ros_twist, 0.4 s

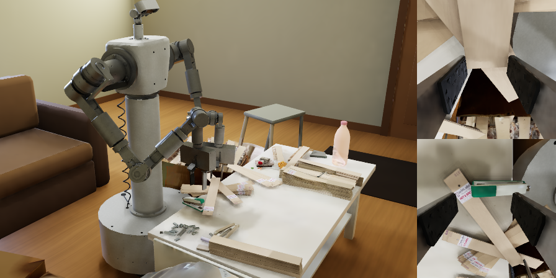R 358 -189 122, 1 0 -100, -94 35 -1, 61. L 348 79 41, -10 13 -99, -98 -20 7, 43. Camera 949 -1676 912, -32 88 -34, 94 34 0

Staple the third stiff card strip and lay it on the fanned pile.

right_twist: {linear: {x: 0.000, y: 0.000, z: 0.000}, angular: {x: 0.00, y: 0.00, z: 0.00}}
right_gripper: {position: 0.060}
left_twist: {linear: {x: 0.001, y: -0.001, z: 0.019}, angular: {x: -0.03, y: 0.00, z: 0.28}}
left_gripper: {position: 0.038}
